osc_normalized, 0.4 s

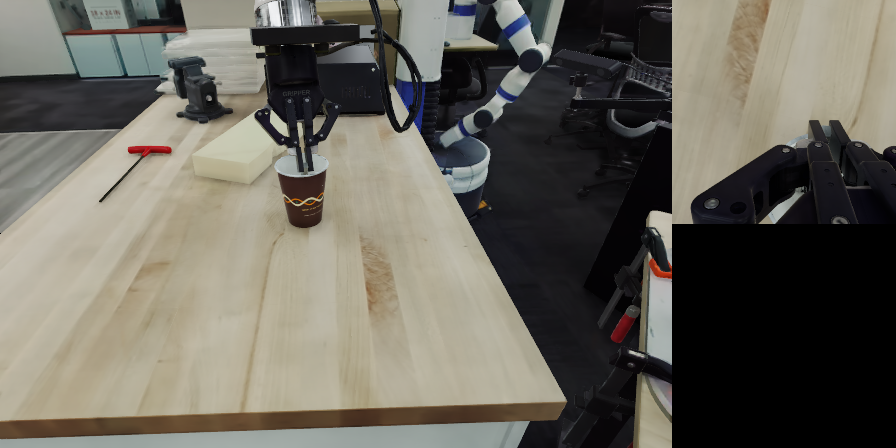R 630 204 126, -32 28 -91, 66 75 0, 10. Camera 277 619 385, 48 -67 -56, -82 -57 -2

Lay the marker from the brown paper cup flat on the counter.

[-0.004, -0.003, 0.070, 0.000, 0.000, 0.000, 1.00]
